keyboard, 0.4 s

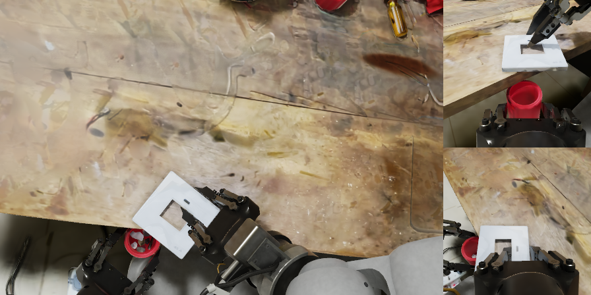R 61 834 12, -42 82 39, 61 -6 79, 30. L -4 912 -46, 48 64 60, 78 0 -63, 54. Camera 847, 12 99 10, 99 -12 0

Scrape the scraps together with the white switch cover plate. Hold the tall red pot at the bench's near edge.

R> a1 s1 x30 L> x41
